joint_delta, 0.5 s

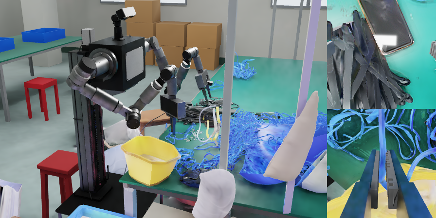R joints 139 -117 -92 -90 -26 137 -49, 351 -151 163, 4 -1 -100, 77 -64 3, 6. L joints -110 -84 106 -134 -8 134 -24, 400 407 164, 32 1 -95, 3 -100 0, 92. Camera 847 -1682 869, -32 88 -34, 94 34 0

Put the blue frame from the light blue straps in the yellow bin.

R411466583249239542529494
